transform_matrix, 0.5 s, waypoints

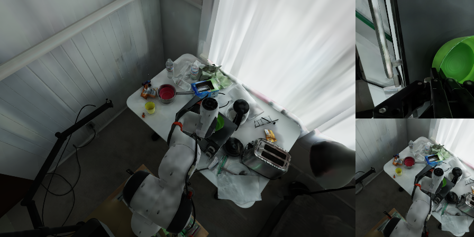R 495 101 261, 18 -1 -98, 98 -9 18, 4. Camera 40 -86 1268, 32 32 -89, 70 -72 0
matrix: 0.088 0.980 0.178 0.495 0.996 -0.087 -0.012 0.101 0.003 0.178 -0.984 0.261; gripper: 0.004

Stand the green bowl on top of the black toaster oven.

matrix: 0.079 0.977 0.198 0.508 0.997 -0.077 -0.018 0.096 -0.002 0.199 -0.980 0.250; gripper: 0.000
